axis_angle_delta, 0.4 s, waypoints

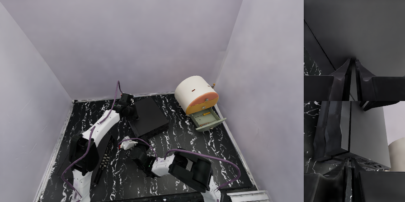R 351 15 80, 97 15 -22, 26 -57 78, 4. L 483 50 108, 52 -27 -81, 2 -94 33, 7. Camera -48 -33 873, 65 -2 -76, -7 -100 -3

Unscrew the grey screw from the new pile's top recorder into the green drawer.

right position: -0.1 -0.7 0.0; rotation: -0.90 -0.42 -0.14 12.2; gripper: 0.0
left position: -0.3 -0.1 -0.5; rotation: 0.33 0.91 -0.25 1.1; gripper: 0.7
